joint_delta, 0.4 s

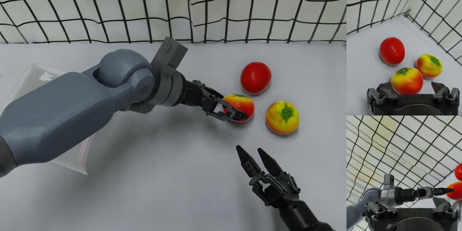R joints -99 82 39 125 59 -20 -19, 398 -149 180, 90 44 -5, 23 -56 -80, 93. L joints -7 -70 61 -66 -84 34 19, 548 -156 47, 7 -75 -66, -77 -46 43, 89. Camera 110 6 941, 43 -3 -90, -6 -100 0

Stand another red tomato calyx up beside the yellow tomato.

R500500500500500500500501 L489466536542486477506495
